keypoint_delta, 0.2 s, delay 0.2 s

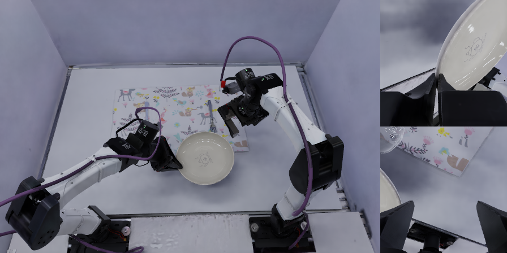R 190 786 475, -13 97 20, 85 0 53, 89. L -35 826 350, 62 75 23, 71 -66 24, 6. Camera 949, 1 85 52, 100 -1 0

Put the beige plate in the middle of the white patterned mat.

R500500500496500498504500502 L465485542478511523487502519
